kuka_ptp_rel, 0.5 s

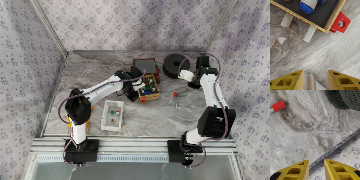R joints -8 88 75 -55 4 -73, 349 -366 176, 36 -13 -92, 82 -42 39, 18. L joints -47 110 92 -62 4 3, 277 7 123, 8 -17 -98, -75 -66 5, 28. Camera -138 -15 952, 49 1 -87, 1 -100 0

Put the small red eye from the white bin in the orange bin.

R: PTP_REL {A1 8.98, A2 4.85, A3 4.31, A4 -4.25, A5 0.52, A6 1.29}
R: GRIP(22.9)
L: PTP_REL {A1 0.72, A2 -6.65, A3 -8.22, A4 1.77, A5 -0.40, A6 -8.52}
L: GRIP(28.0)
